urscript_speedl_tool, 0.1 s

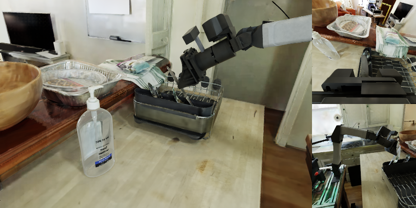R 96 242 644, -76 55 35, 34 -13 93, 17. Camera 458, 1 44 90, 100 -3 0

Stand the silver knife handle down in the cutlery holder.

speedl(in_tool([0.005, 0.000, -0.003, -0.04, 0.02, 0.02]), a=5)
rq_move(255)
